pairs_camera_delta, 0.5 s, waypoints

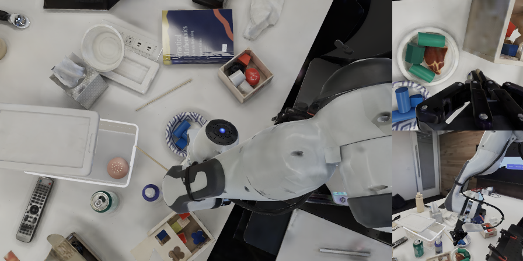R -19 158 1094, -20 46 86, -60 64 -48, 5. Camera 1264, 0 -20 -98

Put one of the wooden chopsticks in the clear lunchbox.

position x=-15 y=-84 z=-64 rotation rx=+10.4 ry=+14.6 rz=-31.3 grip=-5
